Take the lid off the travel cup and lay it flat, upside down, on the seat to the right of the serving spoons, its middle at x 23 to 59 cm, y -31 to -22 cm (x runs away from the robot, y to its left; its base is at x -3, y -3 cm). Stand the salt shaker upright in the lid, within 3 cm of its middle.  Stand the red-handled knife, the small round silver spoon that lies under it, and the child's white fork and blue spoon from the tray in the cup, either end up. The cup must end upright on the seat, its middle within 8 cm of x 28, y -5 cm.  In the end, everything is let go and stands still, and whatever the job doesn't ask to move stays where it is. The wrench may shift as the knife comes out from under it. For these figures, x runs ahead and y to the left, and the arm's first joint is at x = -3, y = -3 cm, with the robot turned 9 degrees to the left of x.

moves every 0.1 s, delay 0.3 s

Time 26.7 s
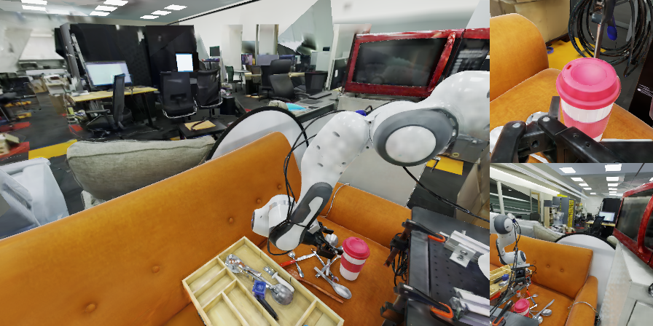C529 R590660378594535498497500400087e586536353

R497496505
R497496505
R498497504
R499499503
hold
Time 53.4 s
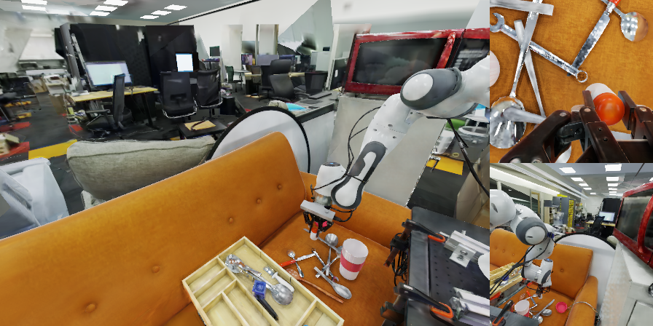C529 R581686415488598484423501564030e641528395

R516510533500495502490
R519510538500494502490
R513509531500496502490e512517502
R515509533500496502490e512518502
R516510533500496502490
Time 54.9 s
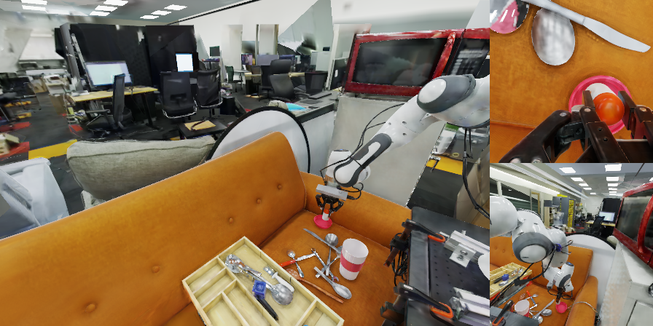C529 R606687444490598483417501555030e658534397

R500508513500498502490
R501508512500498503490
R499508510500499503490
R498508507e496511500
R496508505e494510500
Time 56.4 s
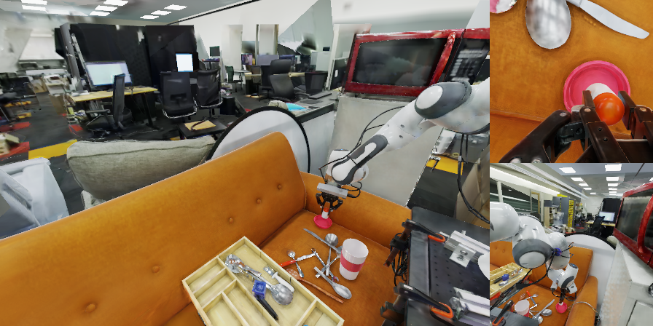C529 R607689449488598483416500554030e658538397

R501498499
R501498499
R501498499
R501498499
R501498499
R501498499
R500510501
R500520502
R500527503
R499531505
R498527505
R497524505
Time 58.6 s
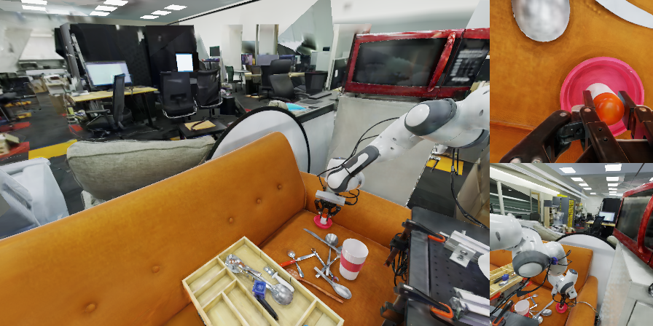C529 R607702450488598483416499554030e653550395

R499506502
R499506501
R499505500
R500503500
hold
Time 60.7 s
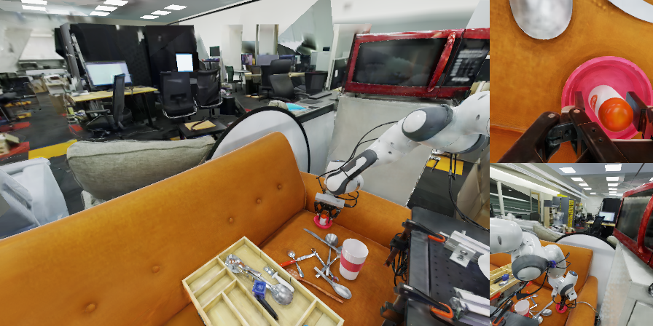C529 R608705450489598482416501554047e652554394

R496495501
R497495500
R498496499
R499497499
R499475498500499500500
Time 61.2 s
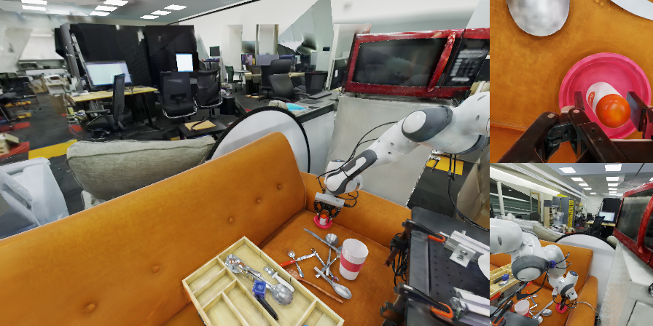C529 R607705451489598483416500554047e652554394

R499453498500498500500
R491448486500494499475
R485450474500491498475
R482459462501489498479
R479469455502488497489
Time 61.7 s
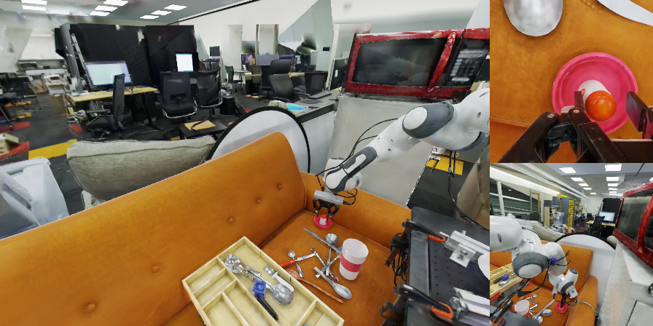C529 R605698453489598484414499551043e651548395

R478475453502487497500
R479478454503487496500
R488482465503490496500e479465496
R489481467504490496500e477466494
R488480468504489496500
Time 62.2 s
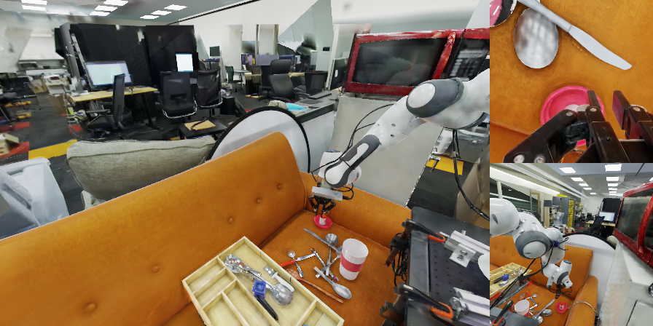C529 R593687441491598483407498537022e647533396

R484478465504488496500
R489481471504490496500
R488480471504490496500
R487480470505489497500
R484479467505488497500
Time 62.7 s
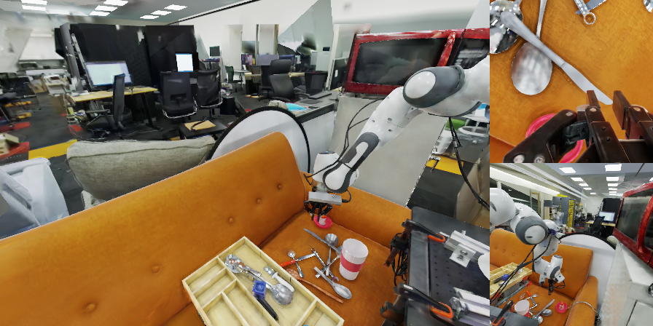C529 R583681428496599485402499522022e638524394

R488482473504490497500
R486481472504490497500
R485480472505489497500
R482479468505487497500
R487482473505490498500
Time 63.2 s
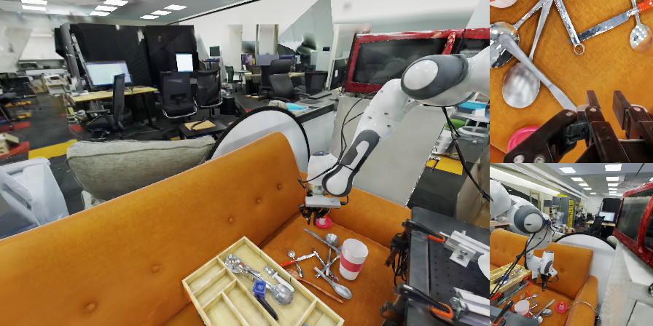C529 R576676418499599488400500509022e631517390

R485481473505490498500e474475480
R485480473505489498500e474475478
R482479469505487497500
R486481474504490498500
R484481473504489498500
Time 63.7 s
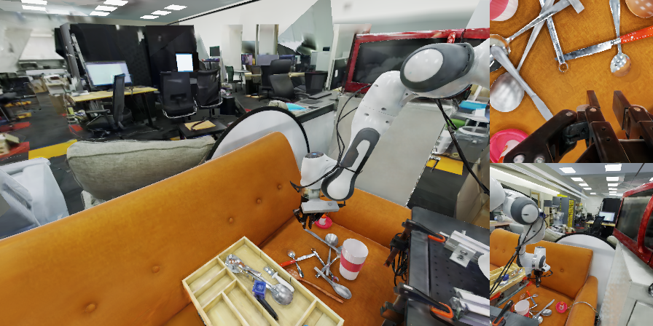C529 R567671408502600491400501494022e623511385

R484482473505489498500
R482482471505487498500
R487485476505490498500
R485486475505489497500
R484488473505489497500
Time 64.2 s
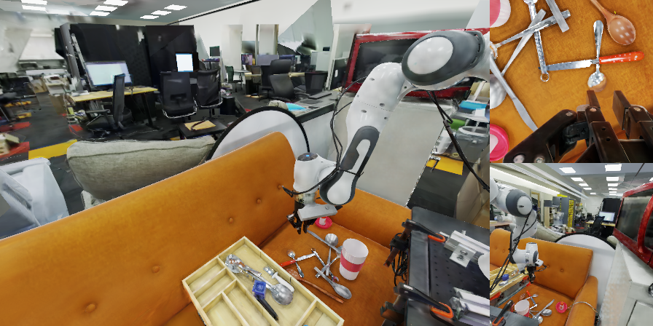C529 R557665396504600495402503479022e615506378

R481489470505487497500
R488491477505490496500
R486494476505490496500
R484496475505489496500
R480498473506487496500
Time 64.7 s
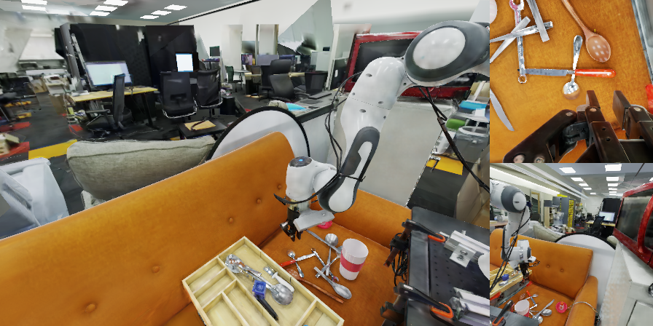C529 R548662385504600499407504465022e608503372

R484499480505490497500
R480502480506490497500
R477505480506489497500
R474508478506488497500
R477509482505490498500
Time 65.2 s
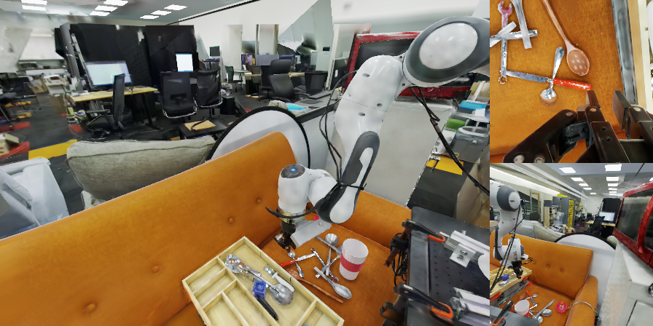C529 R540661373506600502413507452022e601503365

R478512483505491498500
R481513486504492498500e483515484
R483513490504493498500
R485512492504494498500
R488511494503495498500
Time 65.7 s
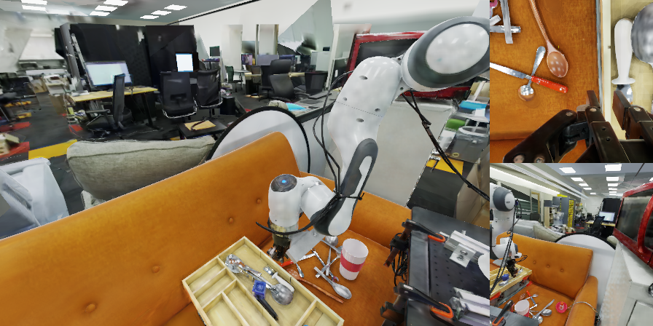C529 R532662363507600507420510441022e595504358

R490510497503495498500
R492509499503496499500
R492509500503496499500
R493509500503496499500
R492509499503495498500
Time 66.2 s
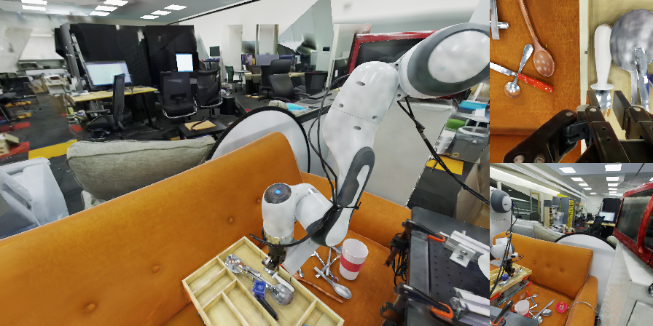C529 R528663358507599509423511437022e592506354

R494509501503496498500
R495508503503497498500
R497507504502497499500
R498507506502498499500
R499507506502498499500
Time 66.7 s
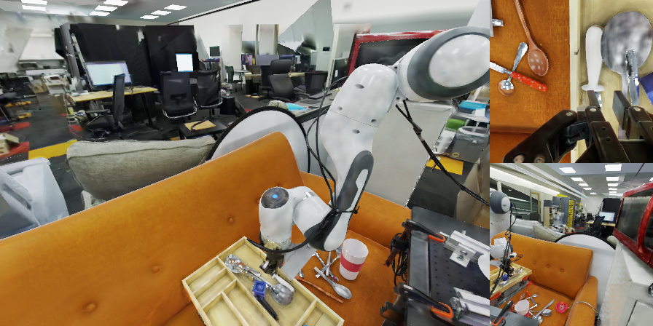C529 R526664356507599510425512435022e590507353

R499507506
R499506505
R499505503
R499502502
hold
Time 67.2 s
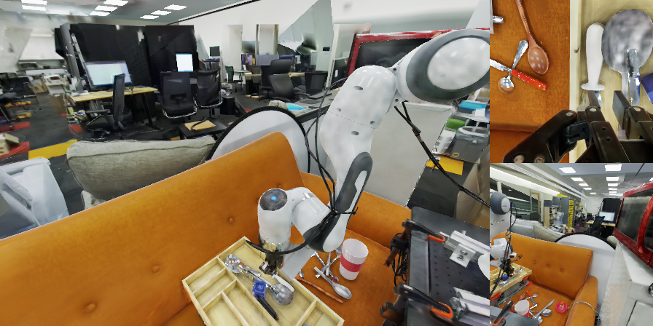C529 R526665357508599511426513434022e590508353

hold
hold
hold
R501499499
R501499499
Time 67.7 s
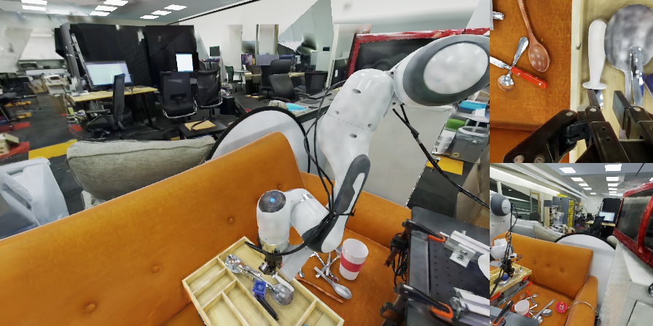C529 R525666358508599512427514433022e589510353

R501499499
R501499499
R501499499
hold
R504510498
R506519497499500501500
R508526497
R506529497
R502527497498500503500
R498523498499500503500
R495518499499500504500
R494515500499500503500
R495515501
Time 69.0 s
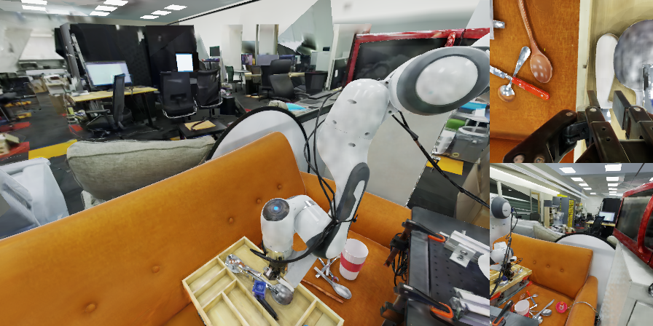C529 R530674357509599511427515433022e588514353

R496516502
R497517503
R498516503
R498514504
R498511504
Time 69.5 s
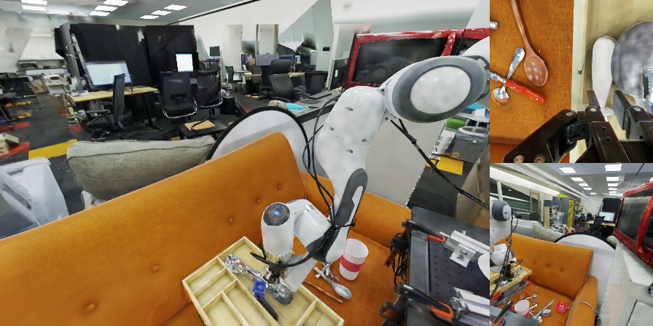C529 R529676356509599511427514433022e587517353

R498509504
R499507503
R499507503
R499506503
R500505502
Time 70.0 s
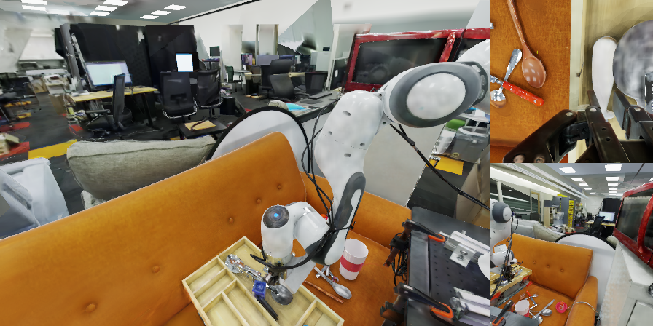C529 R529678356508599511427514433022e587519353

R500503502
hold
hold
hold
hold
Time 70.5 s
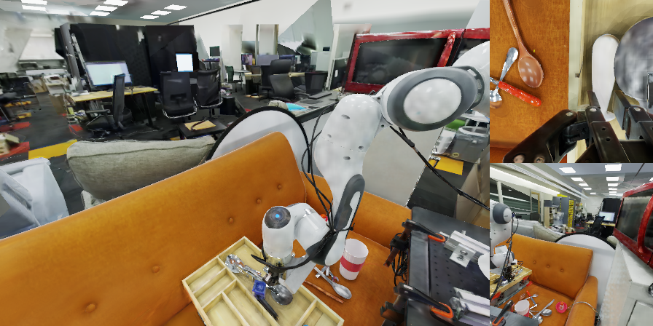C529 R528680357507599510427512433022e587521353

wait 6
R500499501496500505500
R499500500491500510500
R500500500491500510478
R503500497492500507478
R503500495494499504482
R503500493496499501483
R503500493496499500483
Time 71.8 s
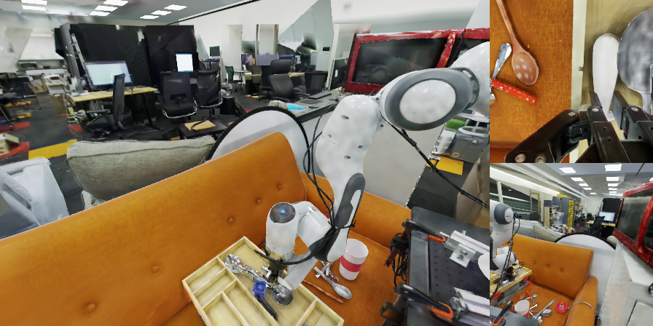C529 R527680358499600506426503433017e588521355

R504500493496499500483
R503500493497499500490
R503500494
R503500494
R502500495
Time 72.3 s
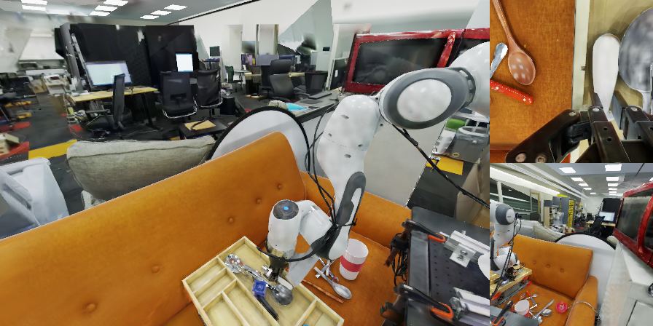C529 R528680358498600504427501432017e589521357

R496499501
R491498507
R485498513
R480497519
R475498524
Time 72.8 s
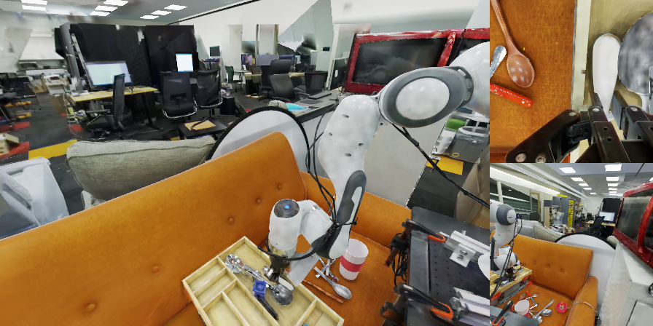C529 R528680358498600502427500432017e591522359

R473499525
R476501520
R478503517
R479503514
R479503513
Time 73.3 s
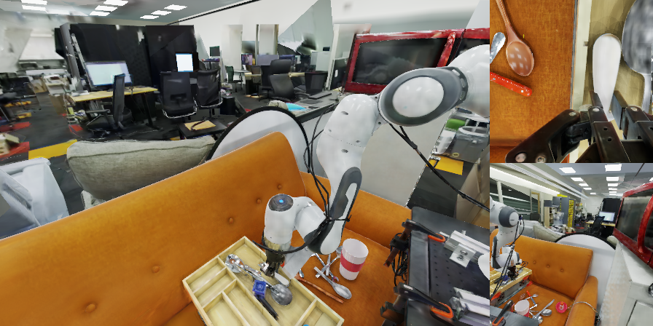C529 R524679363498600502427500431017e592523362

R479502512
R481502510
R482503508
R482504508
R482505507
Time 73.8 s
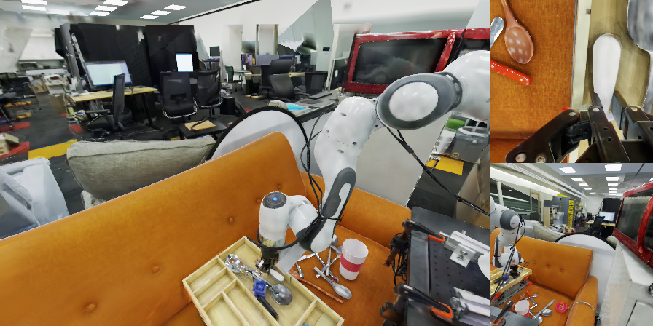C529 R520680366498600502428500431017e592526363

R484503506
R485502505
R487501504
R488501504
R489501503
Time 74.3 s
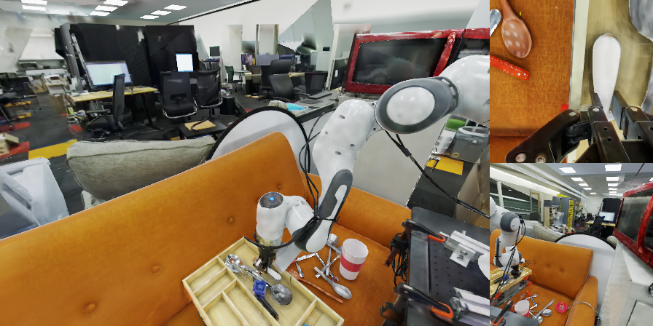C529 R519681368498600502428500431017e592528363

R489501503
R490501503
R492501502
R495501501
R498501500
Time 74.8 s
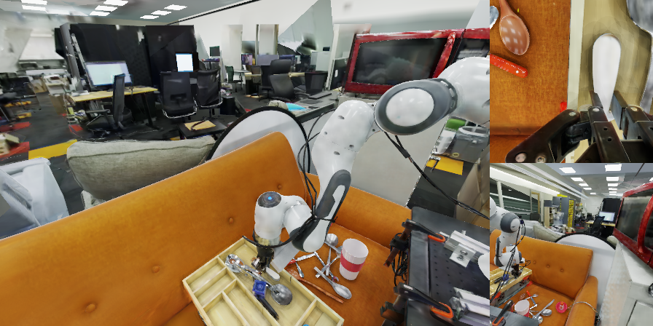C529 R517681368498600502427500432017e592529363

hold
hold
hold
hold
hold
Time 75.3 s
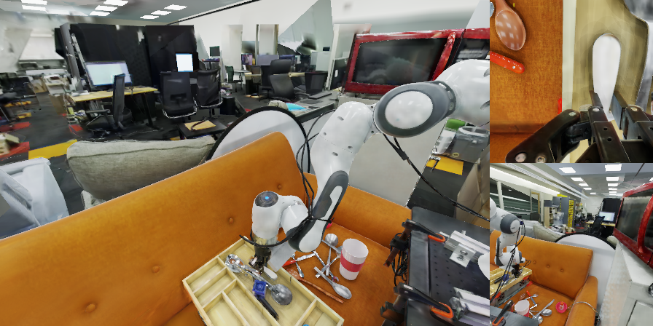C529 R515681369498600503427500432017e592530363

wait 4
R502500500500501500514
R502500500500501500514
R502500500500501500514
R501499500500500501505
R499497501
R499497501
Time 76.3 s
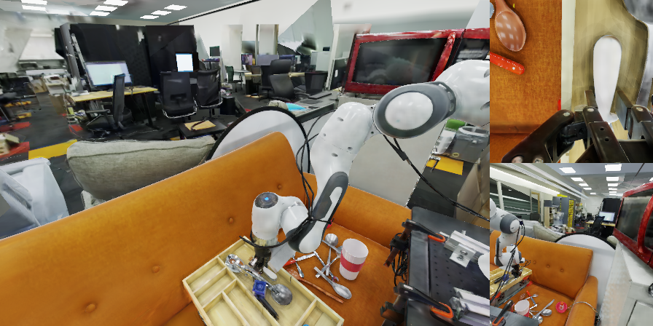C529 R516682368499600503427501432032e592530362

R499497501
R499497501
R499497501
R500497500
R501497500
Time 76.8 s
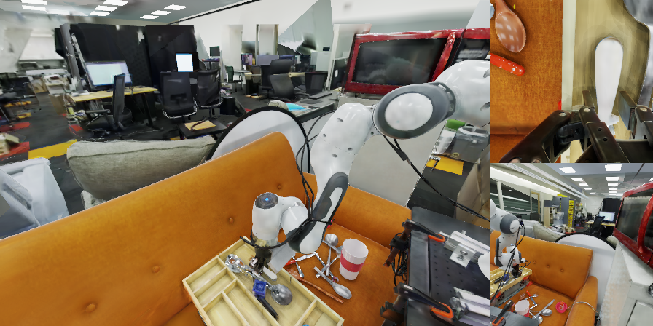C529 R516682368498600503427500432031e591530362

R501486500
R502474500
R502460499
R504450499
R509448492506500502500
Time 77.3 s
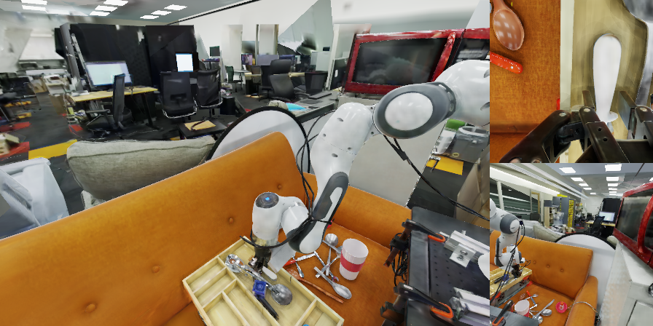C529 R515681369497600503427500432031e592528362

R515451485512500504500
R519462480518499505500
R521473478521499506500
R516481481517499504500
R511491486513499503500
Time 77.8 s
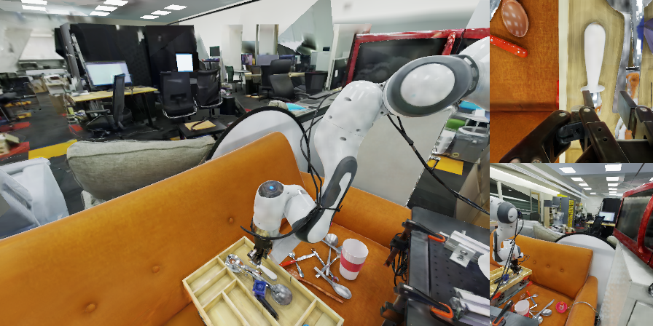C529 R515666367492599512427502432031e591515356

R507498493510499503500
R506504498508499503500e488504463
R506508500507498502500
R504511498507498502500
R502514496507498502500
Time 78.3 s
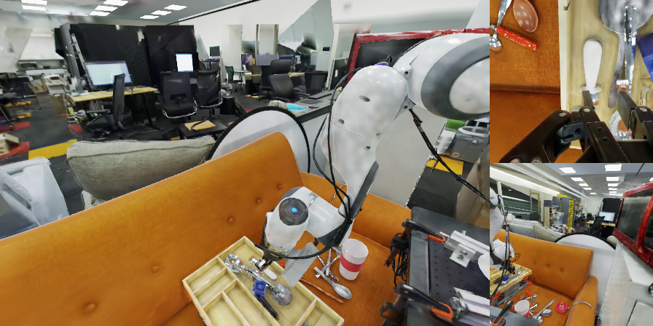C529 R519662362486595529426510433031e584507336

R501516495507498502500
R500515496505497501500
R497512497503497501500
R495510499502497500500
R494509501501497500500
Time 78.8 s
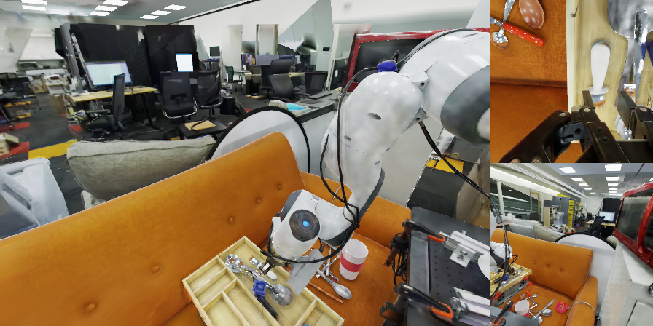C529 R521664361484592536426513435031e581509326

R494509501
R495509501
R495509500
R497507500
R498504500
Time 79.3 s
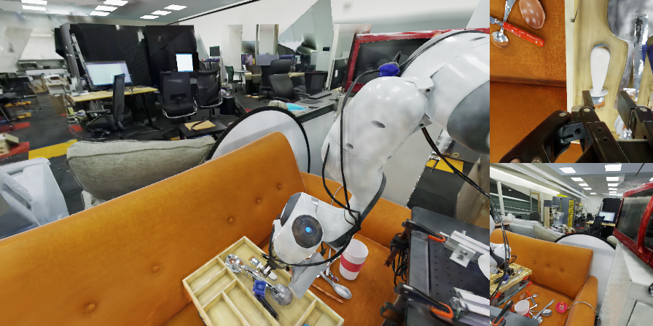C529 R521665361484591537426514434031e580510323

hold
hold
hold
hold
R501499499
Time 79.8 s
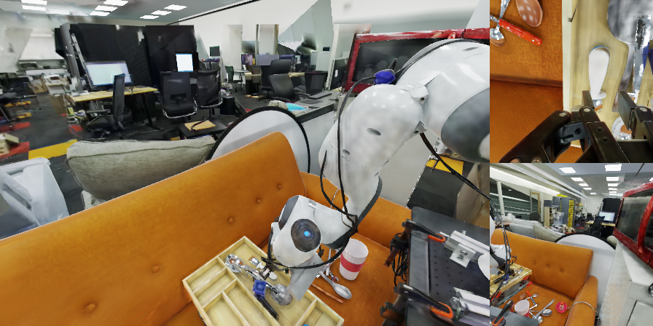C529 R520667361483591538428515433031e580512324

R501499498
R501498498
R500498498
R500498499
R500498500
R500497500
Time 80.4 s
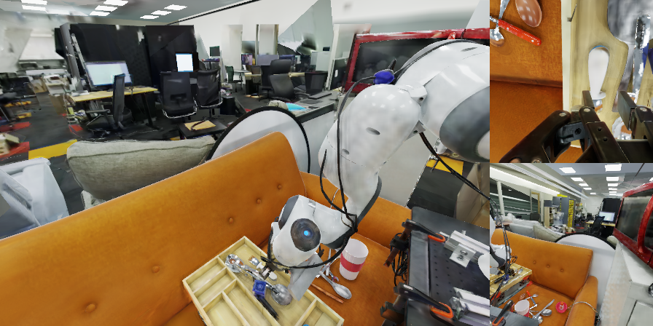C529 R520667361483591537427514433031e580512324

R501497501
R501498500
R502499500
R502499500
R503500500
R506510499
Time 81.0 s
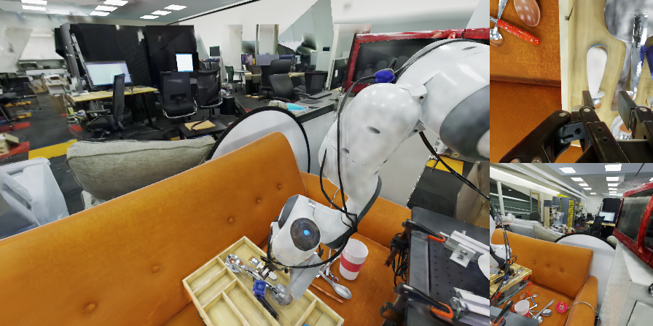C529 R519667361483591537427514433031e580512324

R508518498500498500500
R510525497
R508528498500498500500
R504527499
R499524499501498501500
R495519499501498502500
R493516501502498502500
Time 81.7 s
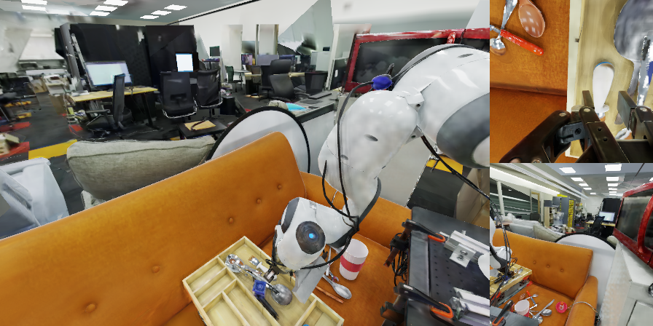C529 R525672360484592536428514432031e579516323

R491515503502498502500
R490515504
R491517505
R492516505
R493513504
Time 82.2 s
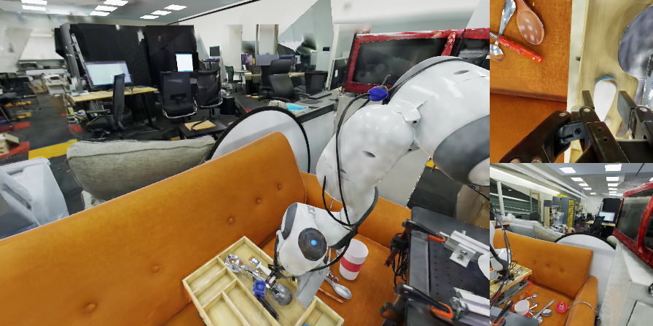C529 R525675360483592536429514431031e578519321

R494511503
R494509503
R494508503
R495507503
R495507502
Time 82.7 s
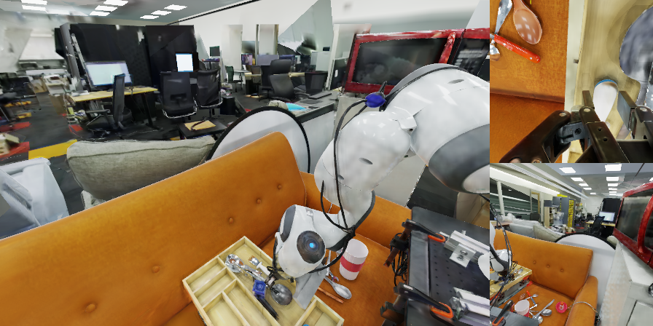C529 R524677360483591537430515431031e578522321

R497506500
R498504499
R499501498
R499499499
R499498499
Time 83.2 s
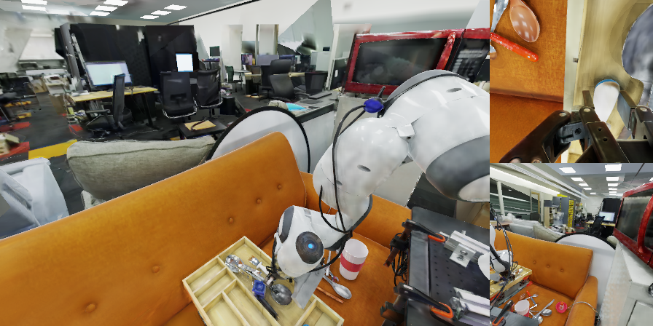C529 R523680361482591537430514430031e577524321

R499498499
R499498499
R499498499
R499498499
R499498499
R499498499
R499498499
R499498499499500500470
R499498499499500500470
R500498500499501500473
R503500501500501499477
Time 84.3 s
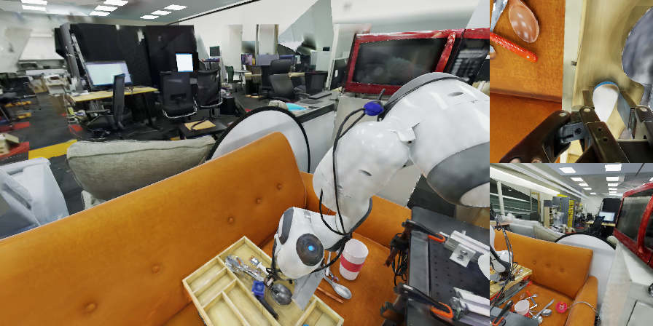C529 R523680361482591537430514430027e577525320

R504501501500501499477
R505501502500501499477
R505500502
R504500502
R504500501
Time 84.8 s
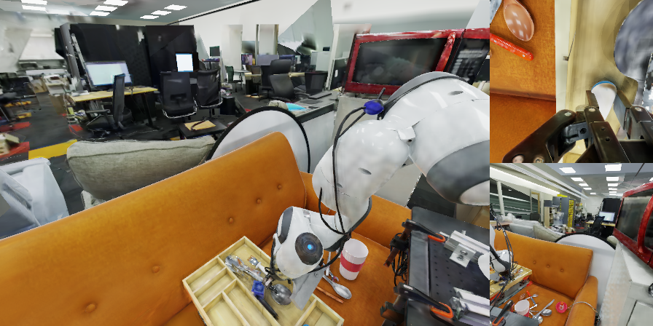C529 R522679361481591536429513430023e577525320

R503499501
R501477500501499499490
R499456499
R515446502500496494490
R532444505498492489490
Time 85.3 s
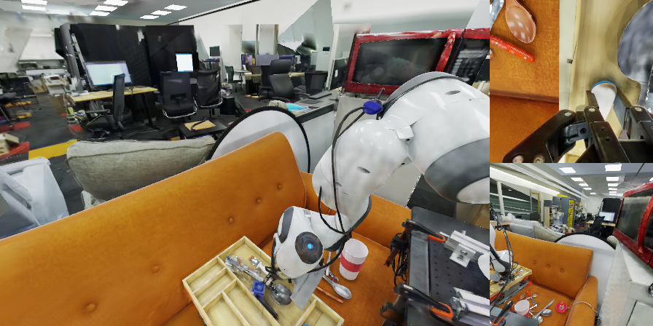C529 R522678361482591536430514430023e578520322

R548454508497491485490
R556464509496490484490
R556471509496490484490
R554475508497490485490
R551476508497490485490
